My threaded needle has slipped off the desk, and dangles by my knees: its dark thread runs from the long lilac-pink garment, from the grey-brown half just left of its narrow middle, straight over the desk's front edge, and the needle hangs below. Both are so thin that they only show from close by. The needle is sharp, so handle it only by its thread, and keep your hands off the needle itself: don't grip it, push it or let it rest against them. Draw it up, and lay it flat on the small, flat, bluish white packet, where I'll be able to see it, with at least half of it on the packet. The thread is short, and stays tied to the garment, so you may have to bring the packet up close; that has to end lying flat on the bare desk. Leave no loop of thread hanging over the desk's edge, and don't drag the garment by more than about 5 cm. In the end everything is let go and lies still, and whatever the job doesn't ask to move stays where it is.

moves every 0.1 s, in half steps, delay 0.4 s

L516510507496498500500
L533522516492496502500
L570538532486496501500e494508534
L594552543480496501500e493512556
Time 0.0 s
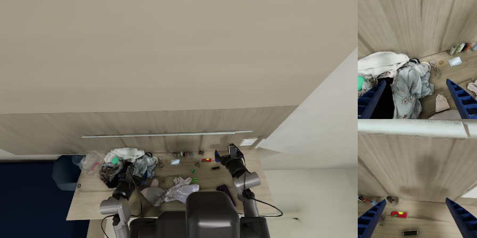C560 R569777353487559580599501515102e592771245 L435782325519560578597503474102e440771216

L611558549476498503500
L615560551476496503500
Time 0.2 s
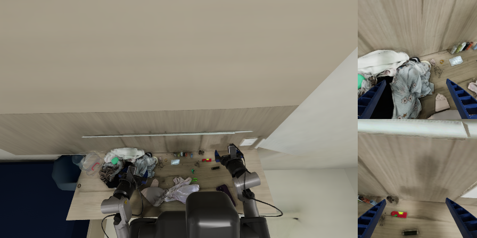C560 R569777353487559580599501515102e592771245 L436784326517562577597503476102e441771218

L617562553476494503500e528514602
L613568549474494502500e441478625
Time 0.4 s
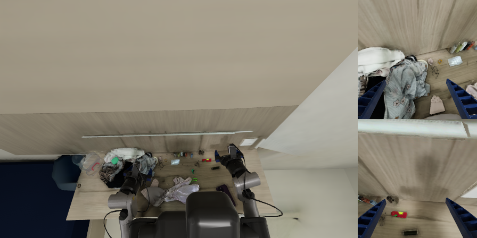C560 R569777353487559580599501515102e592771245 L443788329514567573598502479102e441772222

L604576546478498505500
L590586545482500507500
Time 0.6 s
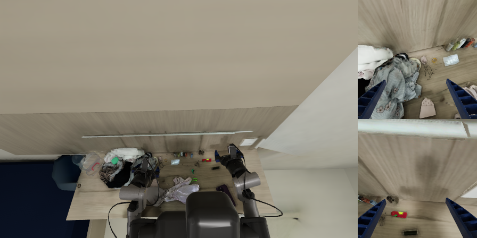C560 R569777353487559580599501515102e592771245 L453795334511573567598502481102e443775231

L588592539486496501500e538494570
L576594534488496501500e526488564
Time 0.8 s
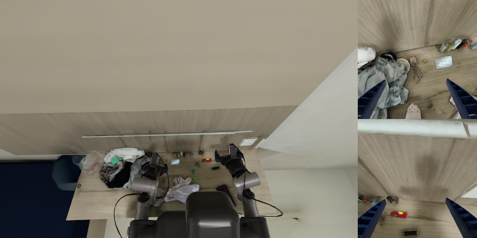C560 R569777353487559580599501515102e592771245 L465802339510579560599499486102e445775241

L549576523490500503500
L537550516494500502500
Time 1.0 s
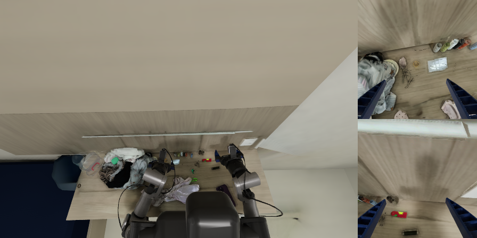C560 R569777353487559580599501515102e592771245 L474810343507584554599500487102e442773251

L518522509
L508506502e491494514
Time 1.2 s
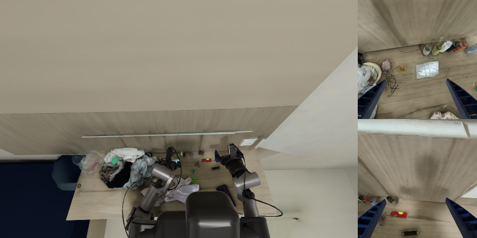C560 R569777353487559580599501515102e592771245 L483820347506586550599499489102e447773258

Le485494511
hold
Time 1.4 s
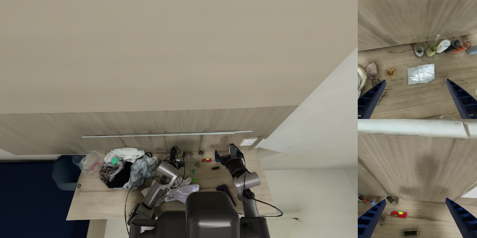C560 R569777353487559580599501515102e592771245 L487827349505588547599500489102e449772262

hold
hold
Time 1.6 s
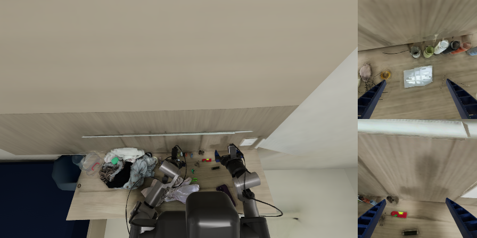C560 R569777353487559580599501515102e592771245 L489829350505588546599500489102e450772263

hold
L502518502500500500491
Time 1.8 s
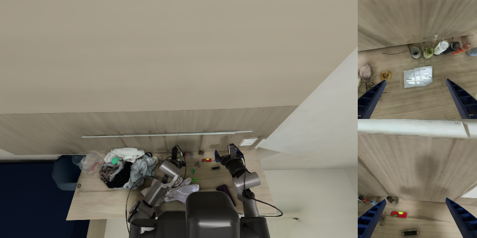C560 R569777353487559580599501515102e592771245 L489829350505588547599500489102e449771264

L506534506500500500491
L506542504498500500488e489490517
L506538504500500500492e483488521
L498530504
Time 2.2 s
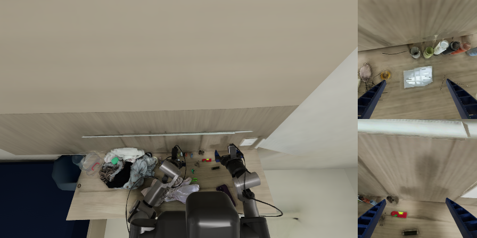C560 R569777353487559580599501515102e592771245 L489829350505588547599500489100e449771264

L500528500
L500518500
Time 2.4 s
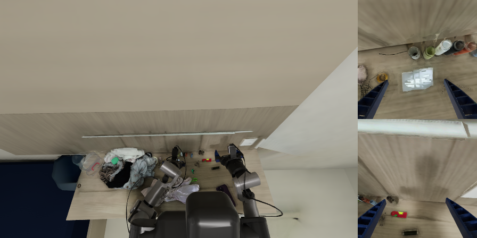C560 R569777353487559580599501515102e592771245 L489833351505588547599500490093e449771265

L502510498e479484523
L500500500
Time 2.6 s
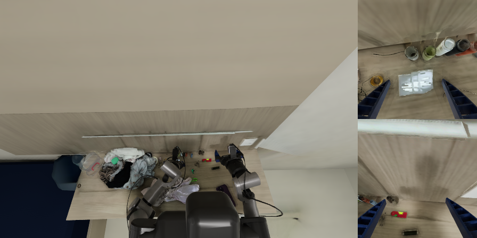C560 R569777353487559580599501515102e592771245 L490837351505588547599500489087e448770266

L500500500500500500500
hold
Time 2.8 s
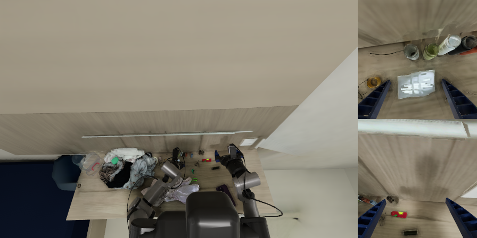C560 R569777353487559580599501515102e592771245 L489839352505588547599500489087e448770267

L504502498
hold
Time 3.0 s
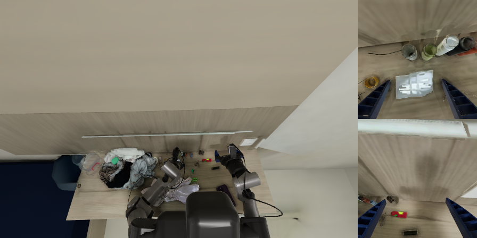C560 R569777353487559580599501515102e592771245 L490839352505588547599499490087e446769268

Le511508489
L496504496498500502495
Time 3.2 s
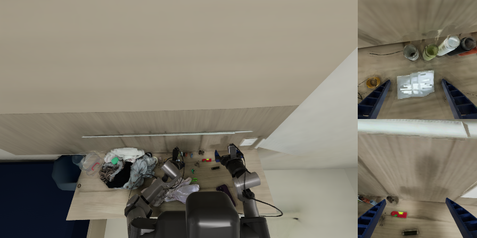C560 R569777353487559580599501515102e592771245 L490839352505588547599499490087e445768269

L492508492498500502495e481488513
L494506496e475482521
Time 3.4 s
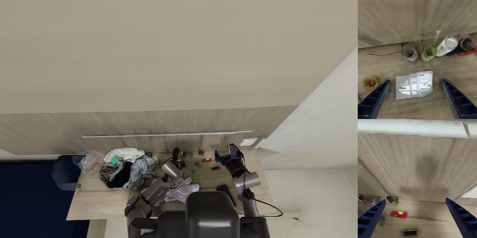C560 R569777353487559580599501515102e592771245 L490839352506588547599499490087e445768269

L496506496
L496506496498502502475
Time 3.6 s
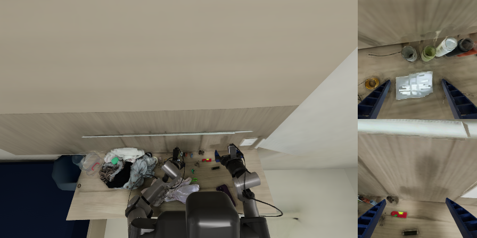C560 R569777353487559580599501515102e592771245 L490839352505588547599499490086e446768269

L498506496498502500475
L500506494498502500485
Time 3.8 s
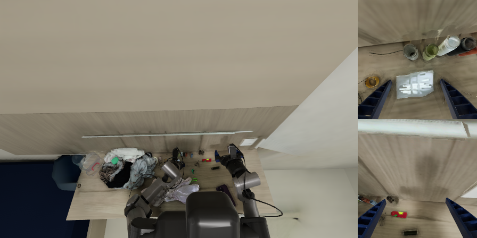C560 R569777353487559580599501515102e592771245 L490839352505588547600499491082e444768270

L500506494498500502495
L500504494498500500495
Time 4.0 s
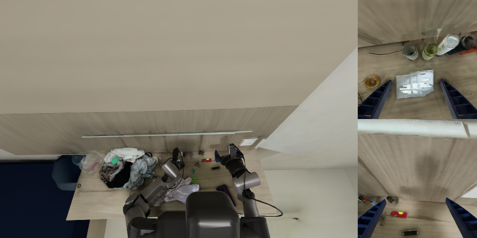C560 R569777353487559580599501515102e592771245 L490839352505588547599500490077e443767271

L500504494498500500495
L498494494498500500505
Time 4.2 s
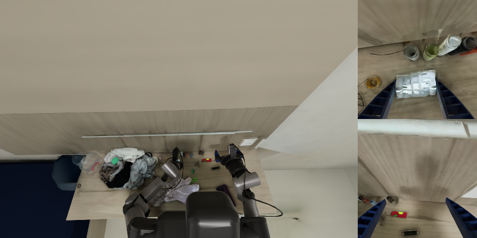C560 R569777353487559580599501515102e592771245 L489839352505588547599500489062e443766271

L498484494
L495468490
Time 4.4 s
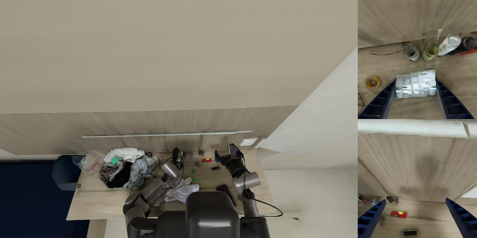C560 R569777353487559580599501515102e592771245 L490839352505588547599500489062e443767271

L493456486e468488500
L491460483e466486500
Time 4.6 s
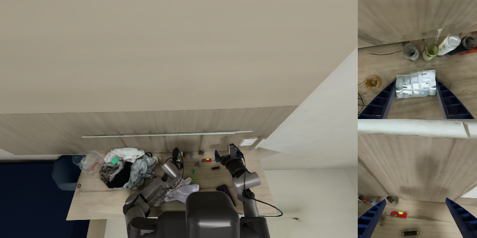C560 R569777353487559580599501515102e592771245 L490839352505588547599500489062e443766271

L491466485
L496478494
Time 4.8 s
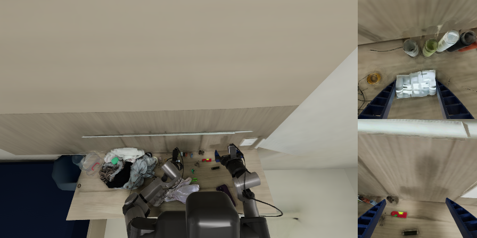C560 R569777353487559580599501515102e592771245 L489838350505589546599500490062e443766271

L498492500
L500496504
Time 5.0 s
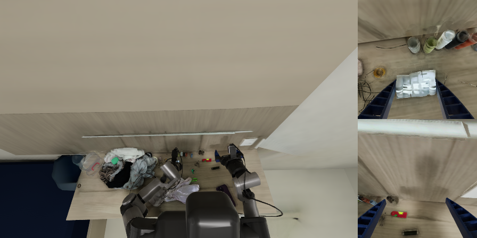C560 R569777353487559580599501515102e592771245 L488834348505589545600500490062e439765271

L500494504
L500494504
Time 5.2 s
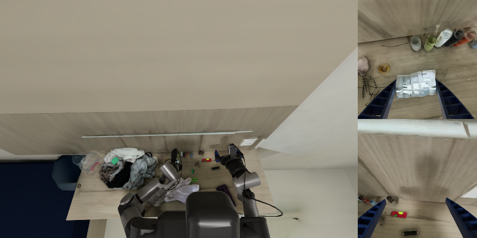C560 R569777353487559580599501515102e592771245 L488831346505589546599500489062e437765271

L500494504
L500496504
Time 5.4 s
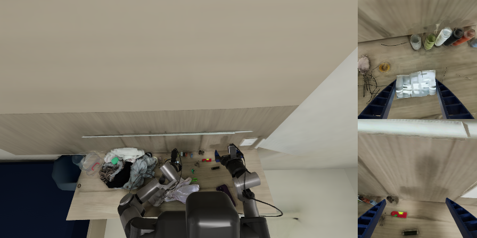C560 R569777353487559580599501515102e592771245 L488831346505589546599500489062e437765270

hold
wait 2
L489488485
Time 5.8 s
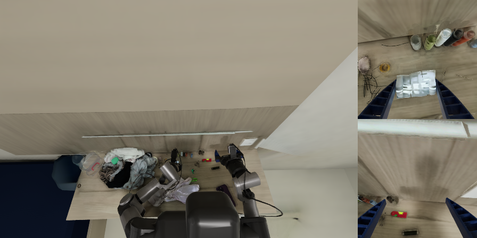C560 R569777353487559580599501515102e592771245 L488830346505589546599500489062e436764270

L478478471
L451466439
L435456414
L418468395500494500500
L412482387500488500500
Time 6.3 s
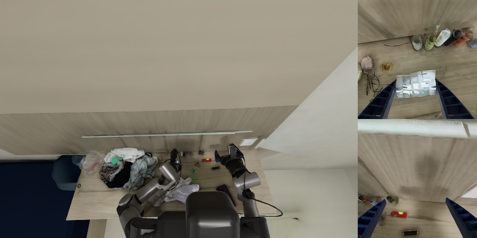C560 R569777353487559580599501515102e592771245 L486828345505588547599500489062e434764269

L409500379498486502500
L409506379498486500500e452468357
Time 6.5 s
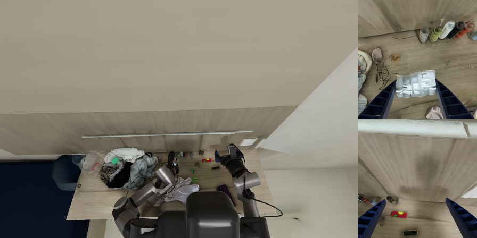C560 R569777353487559580599501515102e592771245 L483825341505588547599500489062e430764266

L409508379496486500500e467458340
L405510376496482500500
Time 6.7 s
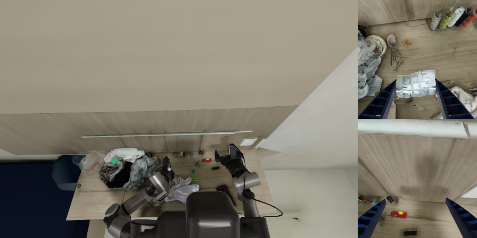C560 R569777353487559580599501515102e592771245 L473821328504588548600500492062e419760255

L409512381498482502500
L411516379496484502500e504410358
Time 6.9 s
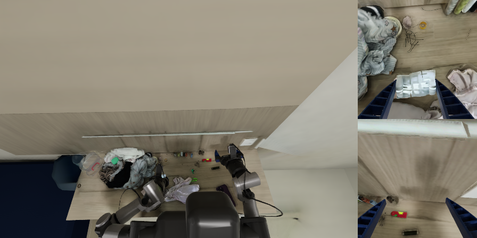C560 R569777353487559580599501515102e592771245 L464820317501588548600500497062e413757242

L428532396496490500500e527432373
L437546414496492500500
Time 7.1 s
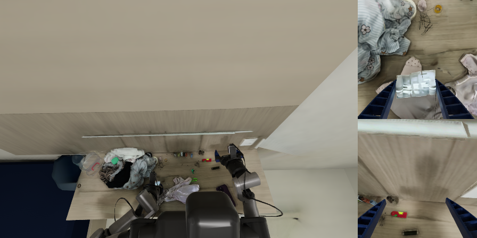C560 R569777353487559580599501515102e592771245 L457820308500588548600500501062e410754230

L452554435
L463554452e547502447
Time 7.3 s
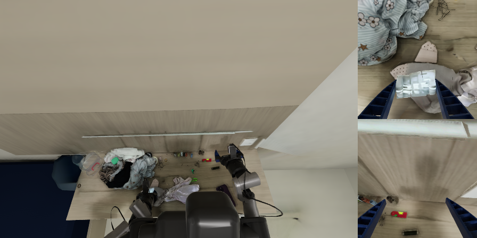C560 R569777353487559580599501515102e592771245 L446821294496588548600500508062e407743214

L478544471e546516463
L487534483
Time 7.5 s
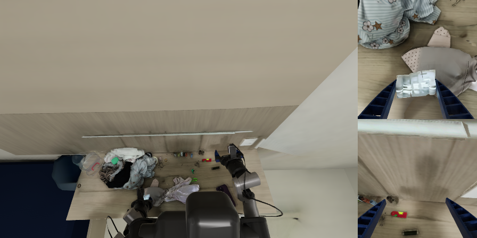C560 R569777353487559580599501515102e592771245 L439825285496588548599499511062e410737202

L496528494
L500530496e533526488
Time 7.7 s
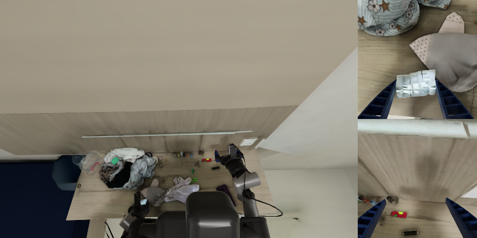C560 R569777353487559580599501515102e592771245 L435830279495588547599500511062e413735196

L502518498e531522488
L498506500
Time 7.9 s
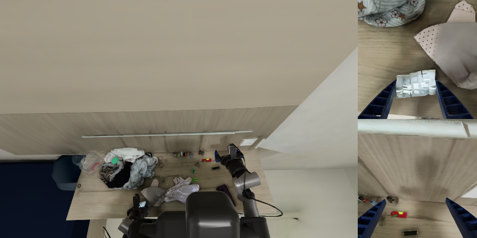C560 R569777353487559580599501515102e592771245 L433834277495588546599500512062e417737193

hold
hold
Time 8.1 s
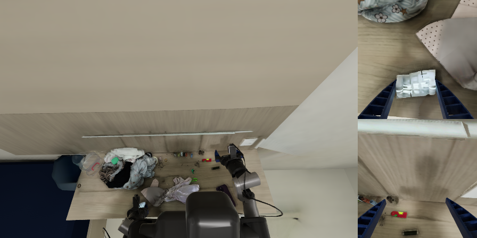C560 R569777353487559580599501515102e592771245 L433837276495589546599500512062e419738192

hold
L500502498500500500527
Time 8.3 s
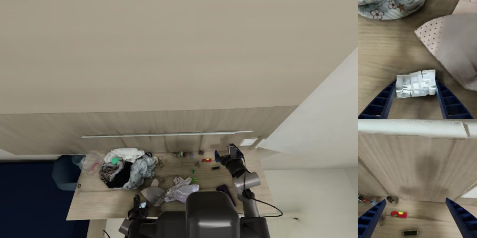C560 R569777353487559580599501515102e592771245 L433838276495589546599500512062e422740191

L500502500500500500527
L500502498500500502517
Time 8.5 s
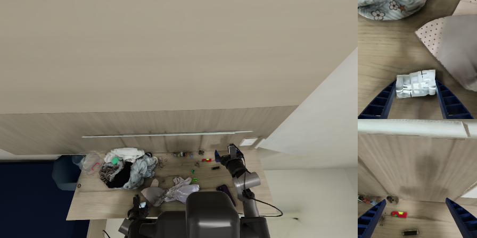C560 R569777353487559580599501515102e592771245 L433838277495588546599500512062e422740191

hold
hold
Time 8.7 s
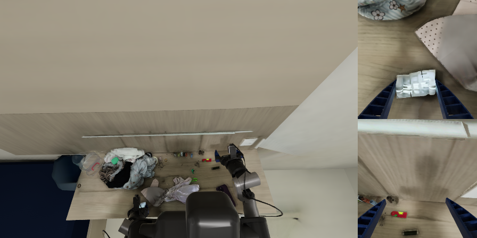C560 R569777353487559580599501515102e592771245 L433838276495588546599500512066e422740191

hold
hold
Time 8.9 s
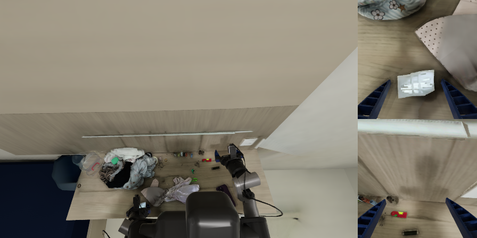C560 R569777353487559580599501515102e592771245 L433838276494588546599500512086e422740191

L500480496
L500460494
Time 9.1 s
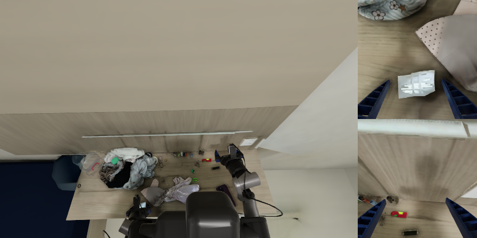C560 R569777353487559580599501515102e592771245 L432838277494588546599500512087e423741191

L515456475508506498492
L531462456516512499492e568448430
L555484419522518499476e617440411
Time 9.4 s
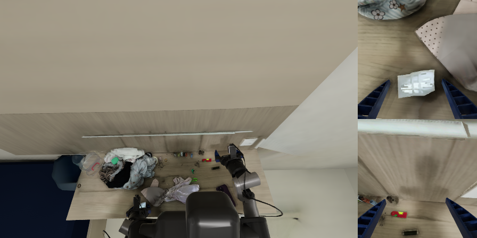C560 R569777353487559580599501515102e592771245 L433838276494589546599500512087e422740190

L568496404532518498480
L570526394530520498471
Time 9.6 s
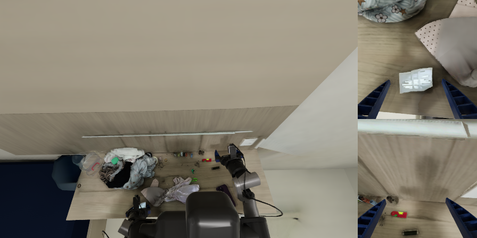C560 R569777353487559580599501515102e592771245 L434833275495588548599500511086e423737188

L572544402528522500480
L556572437520518499481
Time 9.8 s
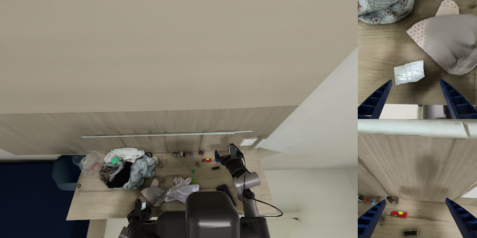C560 R569777353487559580599501515102e592771245 L438830271499584555600499503077e430731181

L544594464512510499490
L528578496512508499491
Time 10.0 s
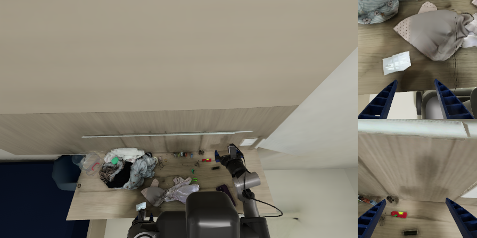C560 R569777353487559580599501515102e592771245 L446830262504576565600499495058e441726175

L522560499508504498495e490562531
L510532503e487532519
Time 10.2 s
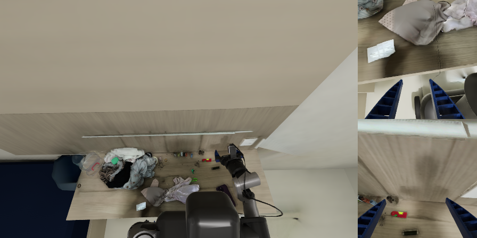C560 R569777353487559580599501515102e592771245 L452835252509570571599500488042e446727174

L508510502
hold
